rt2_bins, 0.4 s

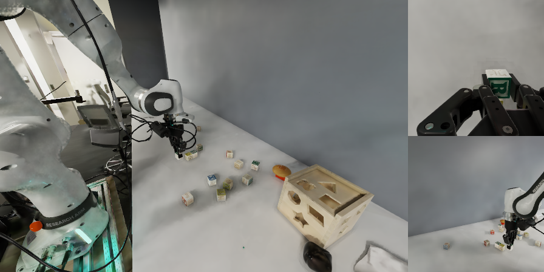R 405 71 54, -2 -1 -100, -3 100 -1, 30. Camera 163 -496 450, 52 73 -45, 81 -59 -4

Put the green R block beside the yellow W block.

0 131 128 117 129 127 128 254
